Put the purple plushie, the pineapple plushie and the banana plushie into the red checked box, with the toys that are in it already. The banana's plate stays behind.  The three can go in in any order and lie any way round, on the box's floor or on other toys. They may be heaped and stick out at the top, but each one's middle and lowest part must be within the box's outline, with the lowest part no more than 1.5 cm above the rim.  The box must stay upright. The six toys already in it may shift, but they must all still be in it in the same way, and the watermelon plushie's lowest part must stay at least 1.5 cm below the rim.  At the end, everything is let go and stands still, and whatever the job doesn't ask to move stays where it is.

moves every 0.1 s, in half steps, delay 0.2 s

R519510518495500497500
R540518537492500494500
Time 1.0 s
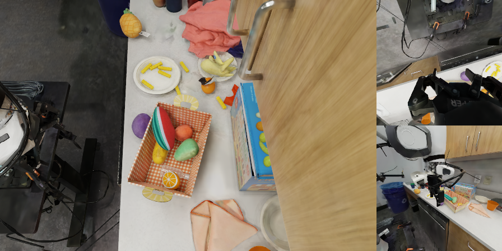C563 R424651308504600509521491597088e312548333

R572536567484502488500
R595552592478504484500
R608564607477504483500
R614572611475504484500
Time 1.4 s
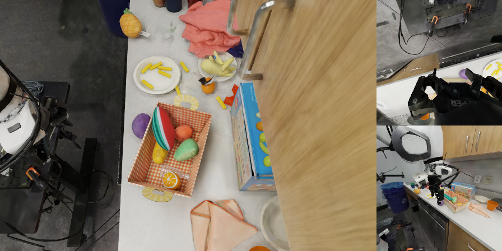C563 R430653313508600504520495598088e315548334

R617578605475504484500
R620582602475506484500
R623582597478506484500
R625580590480504486500
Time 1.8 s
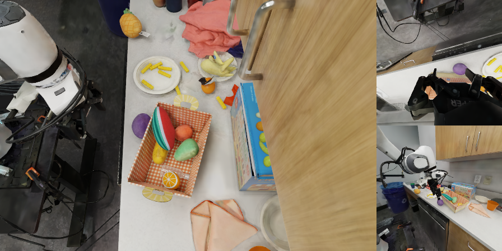C563 R446663330518598491522505598088e329545336

R612568569485504489500
R600558553491504492500
R573536529495504494500
R550518512499504496500
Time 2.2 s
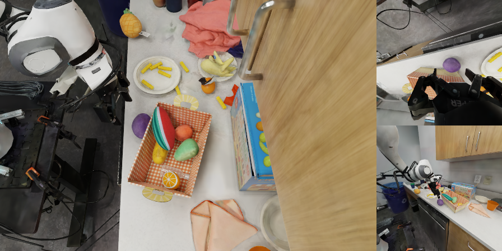C563 R460674344524595480523514596088e349545338

R531504502
R520496498
R513492497
R511494498
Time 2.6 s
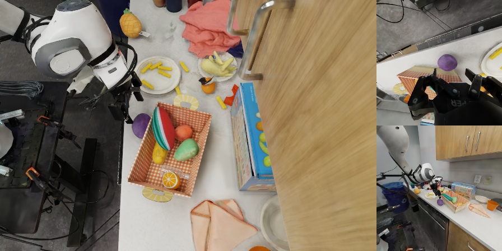C563 R466678347524595480524514596088e359547337

R509496498
R504498499
hold
hold
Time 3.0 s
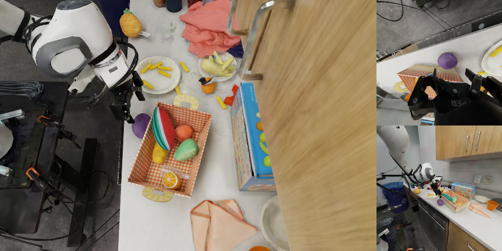C563 R468677346525594479525515596088e359547337

hold
R500528497505500506500
R499552493509502510500
R505574490511502512500
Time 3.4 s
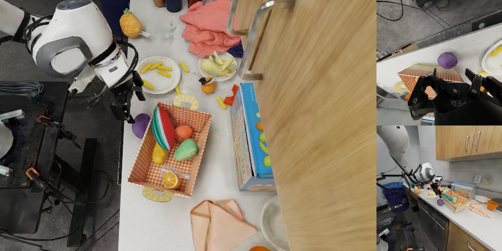C563 R468678346525594479525515596088e360548337

R509586489511500512500
R513582491508500509500
R515572490505498506500
R516556491
